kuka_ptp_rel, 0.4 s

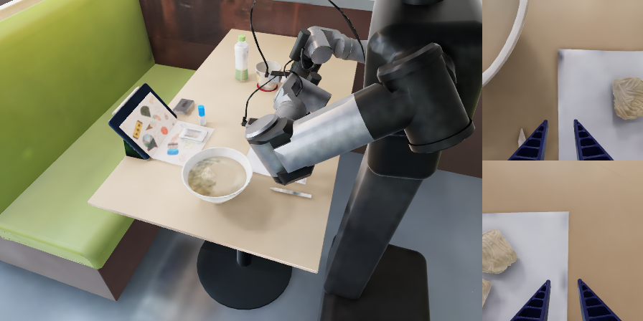R joints 1 -39 7 -125 -31 87 -67, 301 -299 63, 34 1 -94, 4 -100 0, 31. L joints -61 22 -78 -107 35 93 -10, 292 -13 61, 35 1 -94, 4 -100 0, 30. Camera 126 753 818, 23 -68 -69, -95 -31 0

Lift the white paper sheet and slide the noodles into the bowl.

R: PTP_REL {A1 0.47, A2 1.54, A3 2.04, A4 4.48, A5 2.37, A6 -4.59, A7 -1.48}
R: GRIP(30.9)
L: PTP_REL {A1 1.65, A2 -1.22, A3 -2.43, A4 4.33, A5 -2.45, A6 -3.94, A7 0.31}
L: GRIP(30.2)
